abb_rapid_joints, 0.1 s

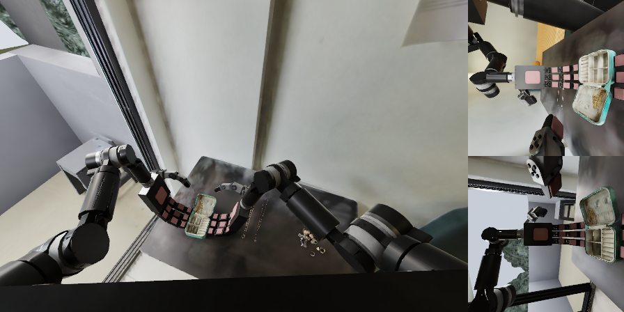R joints 146 -106 -123 -37 31 80 136, 560 67 181, 85 30 -44, -51 65 -55, 117, tips -38 84 167, 74 207 224, 72 232 196, 68 254 167. L joints 37 99 64 40 17 -93 114, 590 179 172, 65 -62 -44, 70 26 66, 117, tips -34 -91 164, 60 -216 209, 58 -238 180, 53 -260 151. Torso joints 13. Base. Camera 104 1 924, 69 -3 -73, -3 -100 1
T_ROB_R: MoveAbsJ [146.3,-106.2,-123.0,-36.7,30.7,80.5,136.1], vmax, fine, tool0;
T_ROB_R: g_MoveTo 117.0;
T_ROB_R: Set_thumb [-37.8,84.1,166.9];
T_ROB_R: Set_index [74.3,207.1,223.6];
T_ROB_R: Set_middle [72.2,231.8,196.1];
T_ROB_R: Set_ring [67.6,254.5,167.2];
T_ROB_L: MoveAbsJ [36.7,98.5,64.1,40.1,17.3,-93.0,113.6], vmax, fine, tool0;
T_ROB_L: g_MoveTo 117.4;
T_ROB_L: Set_thumb [-34.0,-91.2,164.1];
T_ROB_L: Set_index [60.0,-216.2,209.4];
T_ROB_L: Set_middle [57.9,-238.2,180.2];
T_ROB_L: Set_ring [52.8,-259.6,150.9];
Set_torso [12.9];
Set_base [0.0,0.0,0.0];

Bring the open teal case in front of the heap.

T_ROB_R: MoveAbsJ [146.8,-106.1,-122.7,-38.6,30.6,82.5,136.9], vmax, fine, tool0;
T_ROB_R: Set_thumb [-37.4,84.4,166.7];
T_ROB_R: Set_index [74.8,207.1,223.6];
T_ROB_R: Set_middle [71.9,231.8,196.1];
T_ROB_R: Set_ring [67.9,254.5,167.2];
T_ROB_L: MoveAbsJ [36.4,98.9,64.3,42.4,17.4,-95.4,113.7], vmax, fine, tool0;
T_ROB_L: g_MoveTo 117.5;
T_ROB_L: Set_thumb [-34.2,-91.1,164.1];
T_ROB_L: Set_index [59.5,-216.3,209.6];
T_ROB_L: Set_middle [57.3,-238.3,180.4];
T_ROB_L: Set_ring [52.2,-259.6,151.1];
